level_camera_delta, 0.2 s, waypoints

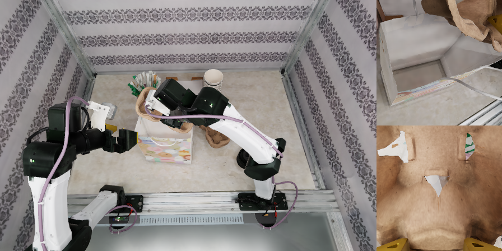R -73 593 394, -41 75 52, 37 -38 85, 34. L -208 576 308, 53 64 55, 84 -34 -41, 93. Camera 948, -1 87 50, 100 1 0

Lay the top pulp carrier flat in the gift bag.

R479490500504496507496 L500500500500500500500
